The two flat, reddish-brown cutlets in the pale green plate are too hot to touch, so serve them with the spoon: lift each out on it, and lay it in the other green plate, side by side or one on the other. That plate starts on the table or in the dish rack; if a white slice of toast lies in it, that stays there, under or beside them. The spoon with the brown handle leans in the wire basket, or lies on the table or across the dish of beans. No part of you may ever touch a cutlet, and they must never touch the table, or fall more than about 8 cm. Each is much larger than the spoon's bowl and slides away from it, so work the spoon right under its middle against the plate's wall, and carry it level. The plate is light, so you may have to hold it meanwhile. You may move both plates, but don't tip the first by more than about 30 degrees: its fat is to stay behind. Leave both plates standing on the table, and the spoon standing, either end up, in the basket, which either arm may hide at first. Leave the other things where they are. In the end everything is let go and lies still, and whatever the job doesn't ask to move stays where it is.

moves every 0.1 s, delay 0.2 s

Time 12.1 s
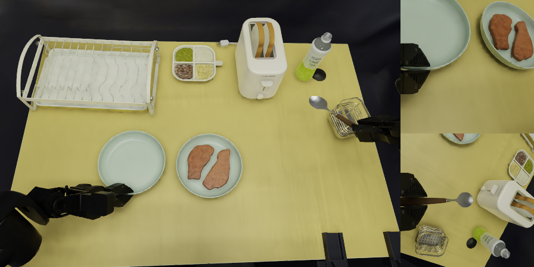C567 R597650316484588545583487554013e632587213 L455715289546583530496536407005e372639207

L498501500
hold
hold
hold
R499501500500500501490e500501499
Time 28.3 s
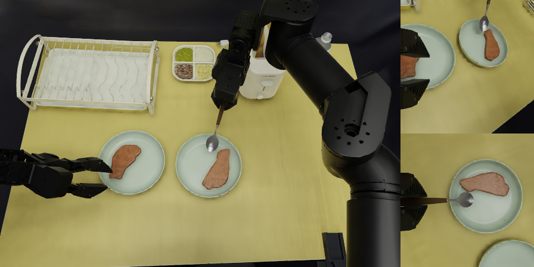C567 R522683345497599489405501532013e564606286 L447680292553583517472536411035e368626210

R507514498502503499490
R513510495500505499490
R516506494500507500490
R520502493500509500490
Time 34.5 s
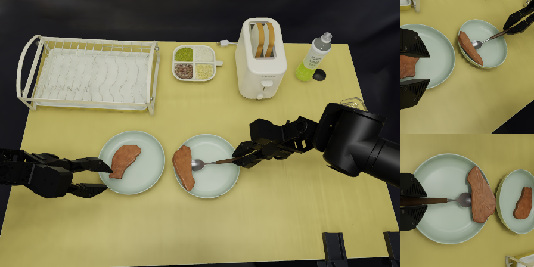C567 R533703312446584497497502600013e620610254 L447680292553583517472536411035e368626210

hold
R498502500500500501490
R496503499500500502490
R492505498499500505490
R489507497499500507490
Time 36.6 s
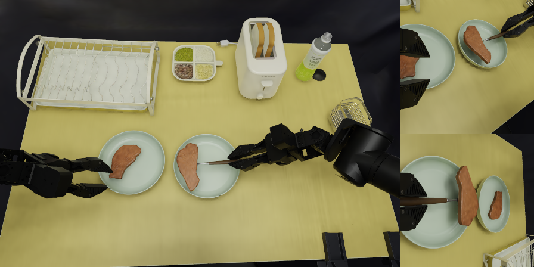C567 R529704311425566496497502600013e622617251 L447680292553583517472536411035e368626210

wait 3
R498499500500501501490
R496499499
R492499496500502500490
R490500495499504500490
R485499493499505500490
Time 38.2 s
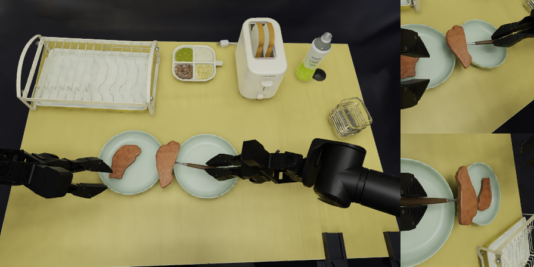C567 R509703304426566516524503597013e621618252 L447680292553583517472536411035e368626210

R470499485499507500490
R473500486499506501490
R476500489499506501490
R480501490499505500490
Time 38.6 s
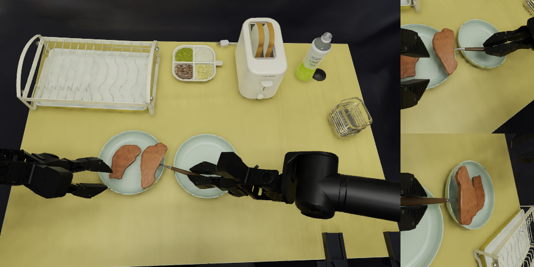C567 R498702300429566525535502594013e617620256 L447680292553583517472536411035e368626210

R483500491500503500490
R488500493500502500490
R492501495
R496500498
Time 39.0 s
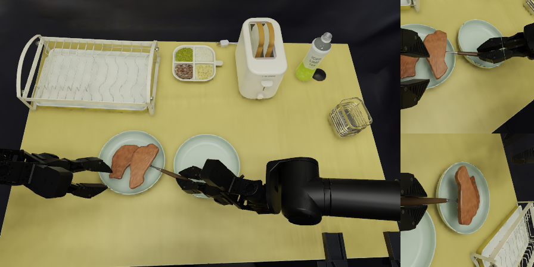C567 R492702298430566529540503592013e613622260 L447680292553583517472536411035e368626210

hold
hold
hold
R500502499499501499490
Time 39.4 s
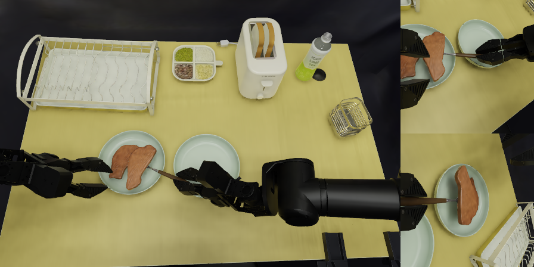C567 R490702297430566529540503591013e612623261 L447680292553583517472536411035e368626210

R499502499499501498490
R498502500498500496490
R498503501497500493490
R496500504497500490490
R495497504496500488490
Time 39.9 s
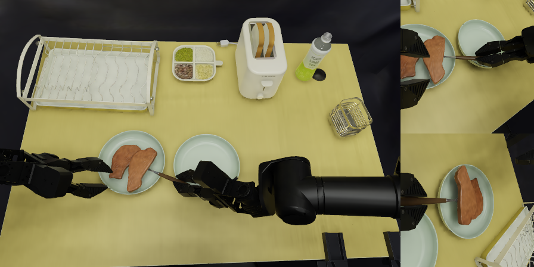C567 R490703296434570527541504591013e610622263 L447680292553583517472536411035e368626210

R494492505496499487490
R495489506496499486490
R497485505495500486490
R499482504495500486490
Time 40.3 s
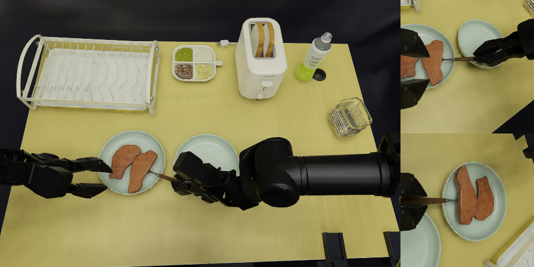C567 R489703296447582521542504591013e600617272 L447680292553583517472536411035e368626210

R503480504496499486490
R506479503496499487490
R509476502497500490490
R511474502498500492490
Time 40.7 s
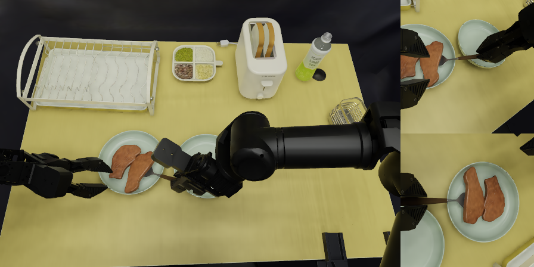C567 R490697295465593513542503591013e588607280 L447680292553583517472536411035e368626210

R518473505499499493490
R523473508500498494490
R533474514500497495490
R541475518500496495490
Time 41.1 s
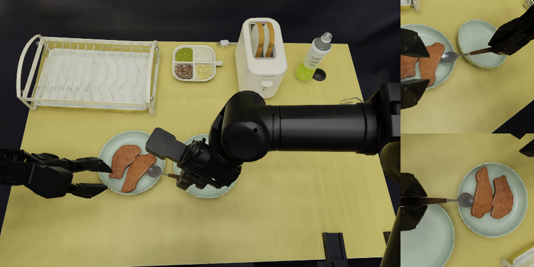C567 R497686295477597508540502592013e586596280 L447680292553583517472536411035e368626210

R548479523501495495490
R551482524500494495490
R550485523500495495490
R546485521501495496490
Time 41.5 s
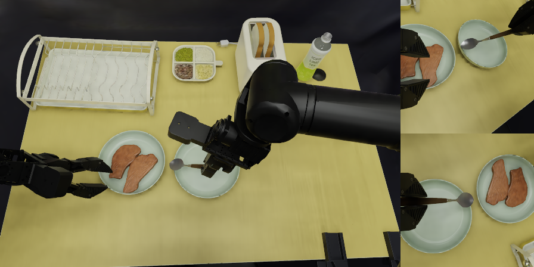C567 R513679301483598505533501594013e592591277 L447680292553583517472536411035e368626210

R542487517500495496490
R540488516500496496490e517481483
R539489515500495496490e516475481
R543488517501495495490
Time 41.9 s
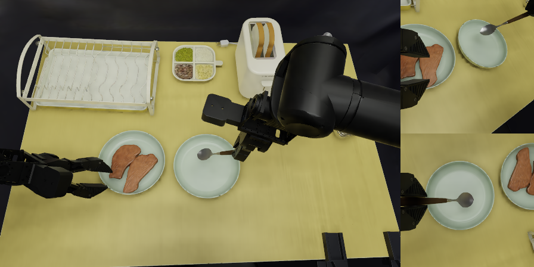C567 R531674309488599504525499597013e601590271 L447680292553583517472536411035e368626210

R546489517500495494490
R548489518500495494490
R552487520500494494490
R555487521500494494490
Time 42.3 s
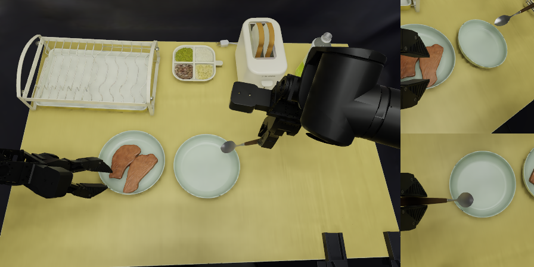C567 R550669317496600503515498599013e608582263 L447680292553583517472536411035e368626210

R559486523500494494490
R559486523500494494490
R559486523500494494490
R558486522500494494490
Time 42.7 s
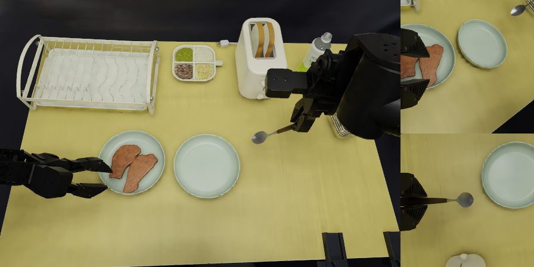C567 R572664326504600502503498600013e613579255 L447680292553583517472536411035e368626210

R558487522500494495490
R558487522500494495490
R558487522500495494490e499497500
R557487522500494494490e496497504
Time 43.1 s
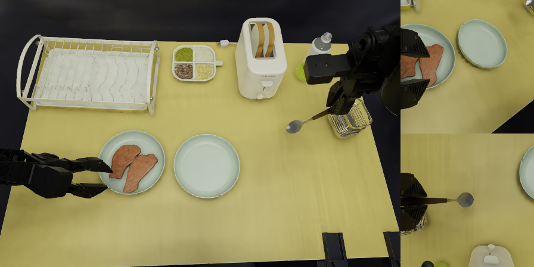C567 R592659334512599502493499600013e616579252 L447680292553583517472536411035e368626210

R558487523500494494490
R558489522500495495490
R556496521499497496490
R555499521499498497490
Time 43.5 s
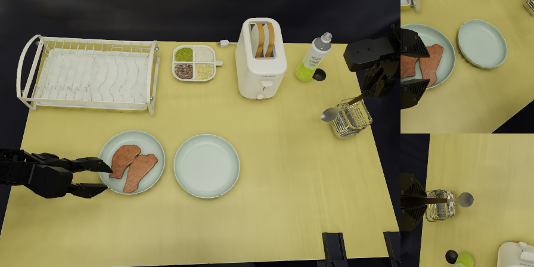C567 R615653343519598504482500598013e615580254 L447680292553583517472536411035e368626210

R547502518
R539504514500500499490
R526504510
R518504506
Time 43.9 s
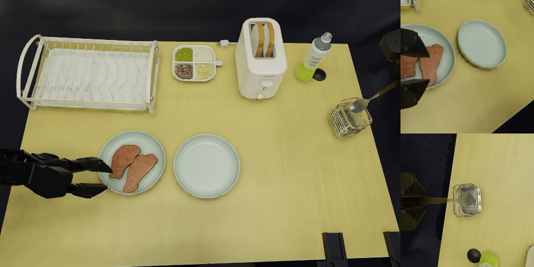C567 R635652351522597504478501598013e609585263 L447680292553583517472536411035e368626210

R508503504
R503503502
Re502497498
Re503495496
